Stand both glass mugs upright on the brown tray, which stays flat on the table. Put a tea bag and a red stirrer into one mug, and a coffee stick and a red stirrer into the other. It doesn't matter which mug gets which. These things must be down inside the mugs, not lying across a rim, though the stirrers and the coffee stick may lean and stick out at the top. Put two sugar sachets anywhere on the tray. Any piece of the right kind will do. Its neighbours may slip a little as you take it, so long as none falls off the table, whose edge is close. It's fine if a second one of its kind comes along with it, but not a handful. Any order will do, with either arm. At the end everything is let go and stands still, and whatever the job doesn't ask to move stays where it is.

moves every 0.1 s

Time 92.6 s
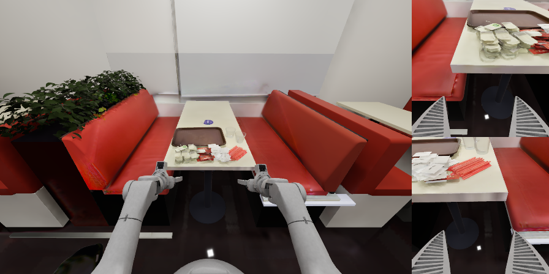C530 R564662404499566575600503499119e552600259 L450660407502565576600498500119e437600260 E500530

R500493494498496499500 L500495491498503501500 B500500498 E501497
R499487488495493498500 L499490482496506502500
R500474478491486495500 L497482465491511504500
R500462471488480493500 L497477451488514506500
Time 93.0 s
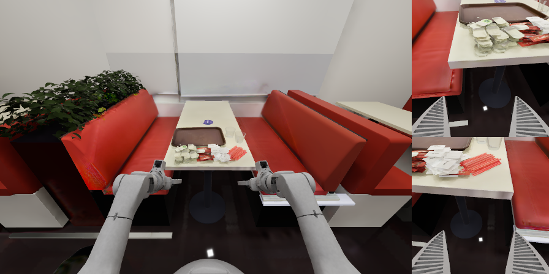C530 R561656396490574567599500514119e562600261 L450655397508571570599500488119e430598259 E500530

R507457468490478492500 L493473446490516507500
R509472483493488494500 L494484467492509505500
R515474481490489490500e600447538 L492485465490509506500e410437518
R513463472485484489500e608418551 L499478451485514506500e395409528
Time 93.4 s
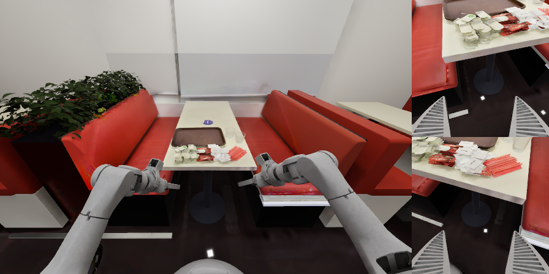C530 R556646389480579557594499535119e587592269 L452649386515576563597502474119e415592259 E500530

R519448460482478487500e612390558 L486466432481519510500e383377533
R530437451479474484500e606367560 L478458411476523513500e387354533
R542429447478474483500e589353556 L472452394473526516500e397336532
R555426455481479484500e567355543 L465447380470528518500e411322529
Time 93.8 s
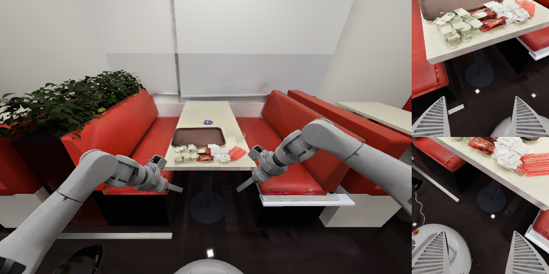C530 R551636376475590535577497563119e610567284 L458643376523582553590502457119e396573266 E500530

R550426459482481487500e545366531 L458443370468529520500e428313524
R541434468486486490500e530392519 L449443372469526520500e447319516
R532441477490490493500e519415511 L439443382472520519500e465332506
R524453492496495496500e512440504 L436448417480510516500e480369494
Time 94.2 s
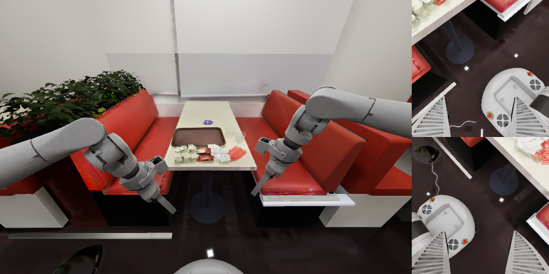C530 R560623363481597514565502576119e619539292 L456634346521595524572502431119e382537276 E500530

R513466507e507465500 L451455442486504510500e489405488
R504482511503500500500 L468463467493501505500e493439485
R500494505 L481471488e495465486
L492480509503499500500
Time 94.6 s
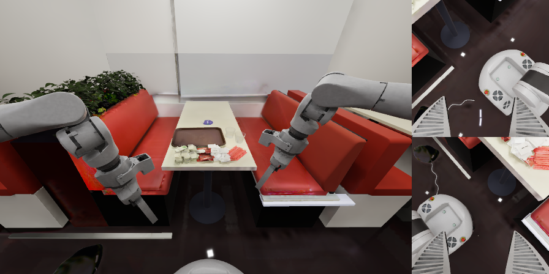C530 R562617365481597516565500576119e620532292 L446624334515598514570499429119e380516273 E500530

L499495504
hold
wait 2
B505500500
B510500500
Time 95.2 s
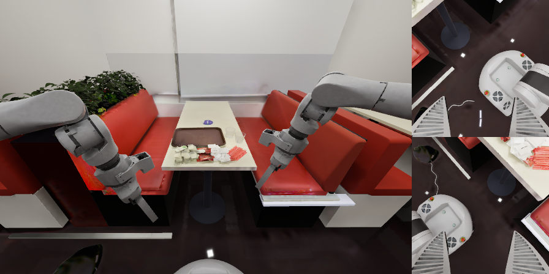C530 R562617365481597516565500576119e620531292 L446624335515598514570499429119e380516273 E500530

B515500500
B519500500
B521499500
B521499500
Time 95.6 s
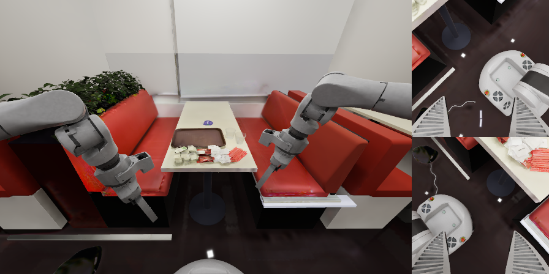C530 R563621367481597516565500576119e621536294 L446628336515598514570499429119e381520275 E500530

B522499500
B522499500
B522499500
B522499500
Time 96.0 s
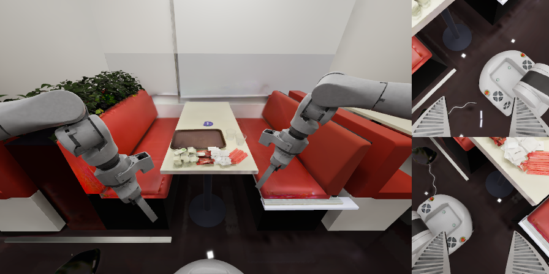C530 R561621367481597516565500576119e619535293 L444628337515598514570499428119e378520275 E500530

B522499500
B522498500
B522498500
B522498500
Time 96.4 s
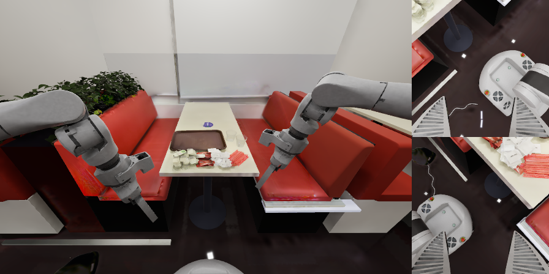C530 R564621370481597516565500576119e622536296 L447628340515598514570499429119e381520278 E500530

B522498500
B521498500
B521498500
B521498500
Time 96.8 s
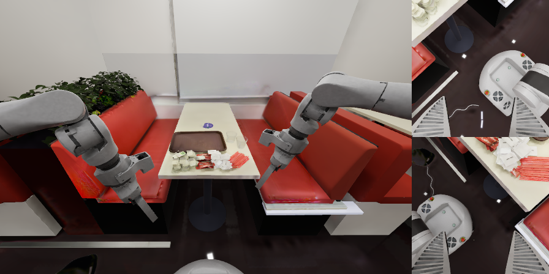C530 R565621369481597516564500577119e624536297 L449628338515598514571499429119e383520276 E500530

B522499500
B522499500
B522499500
B522498500
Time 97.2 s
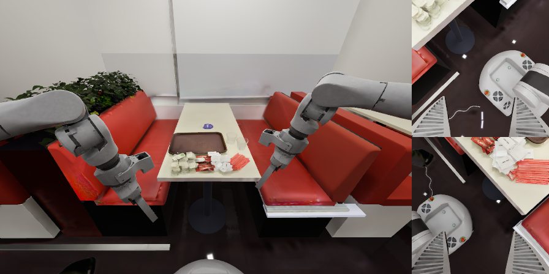C530 R560618365481597516565500576119e619533291 L444625334515598514570499429119e379517272 E500530

B522498500
B522498500
B522498500
B522498500
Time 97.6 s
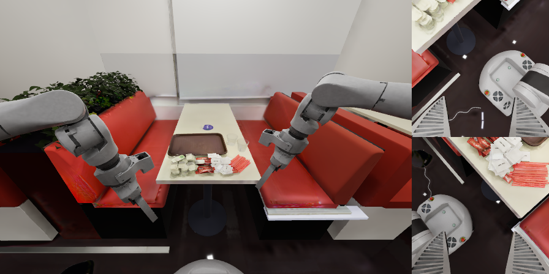C531 R564623368481597516565500576119e622537295 L447629337515598514570499429119e382522275 E500530

B522498500
B522498500
B522499500
B522499500
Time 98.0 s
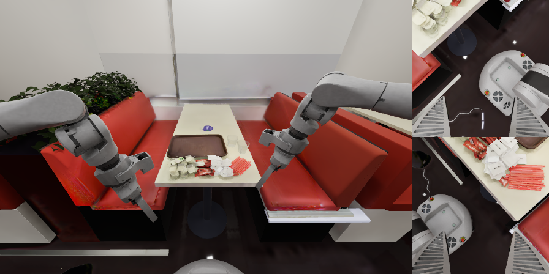C531 R564621368481597516565500576119e622535295 L447627338515598514570499429119e382520276 E500530

B522499500
B522498500
B522498500
B522498500
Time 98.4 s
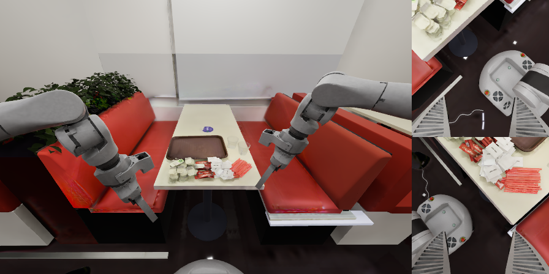C530 R561617371481597516564500577119e620532299 L445624339515598514571499430119e380516276 E500530

B522498500
B522498500
B522498500
B522498500
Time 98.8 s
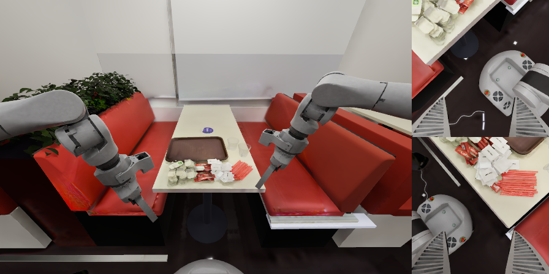C530 R560619370481597516564500576119e618533297 L443625339515598514571499429119e378518276 E500530

B521499500
B521499500
B521499500
B522498500
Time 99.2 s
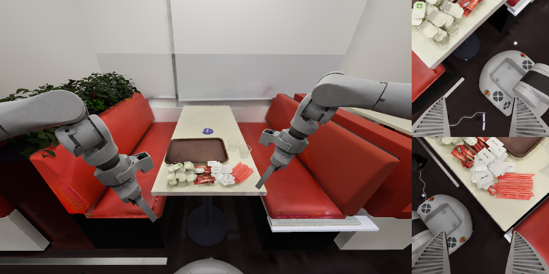C530 R561619370481597516565500576119e620533297 L445625339515598514570499429119e380518277 E500530

B522498500
B522498500
B522498500
B522498500
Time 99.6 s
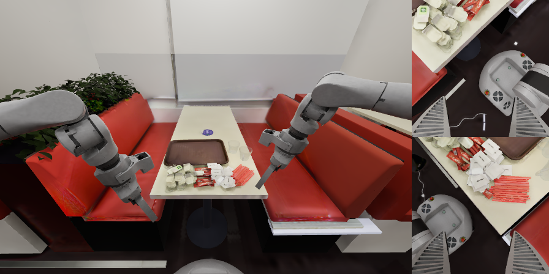C530 R561620364481597516565500576119e620535291 L445627334515598514570499429119e379519272 E500530

B522498500
B522498500
B522498500
B522499500
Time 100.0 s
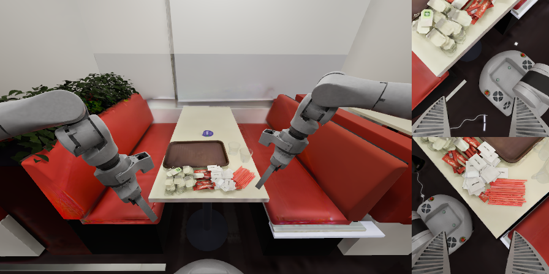C530 R560619373481597516564500577119e619533300 L444625341515598514571499429119e379517279 E500530

B522499500
B522499500
B522498500
B522498500
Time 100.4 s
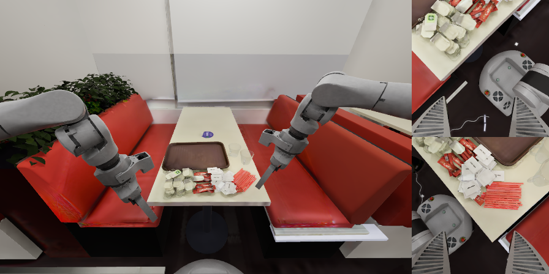C531 R558625367481597516564500577119e617540295 L442632336515598514571499429119e377524273 E500530

B522498500
B522498500
B522498500
B522498500
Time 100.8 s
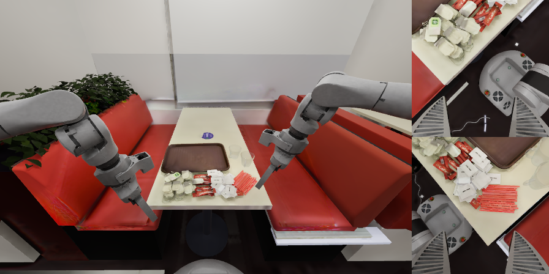C530 R562620371481597516565500576119e620534297 L445626340515598514570499429119e380519278 E500530

B522498500
B521499500
B521499500
B521499500
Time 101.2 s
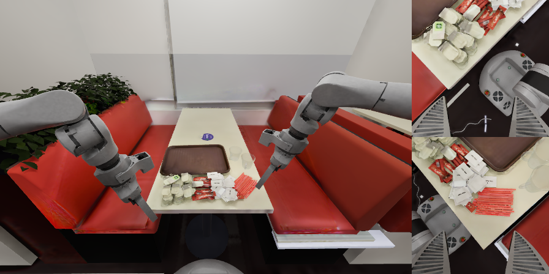C530 R559620368481597516565500576119e617535294 L443627338515598514570499428119e377519276 E500530

B522498500
B522498500
B522498500
B522498500
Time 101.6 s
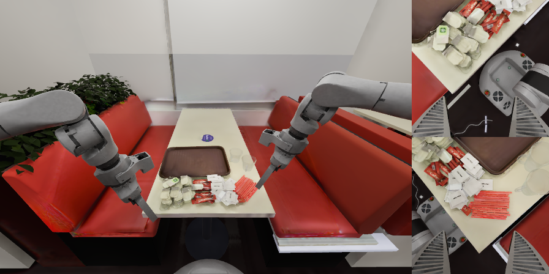C530 R560620373481597516565500576119e618534299 L443626343515598514570499428119e377518282 E500530

B522498500
B522498500
B522498500
B522498500
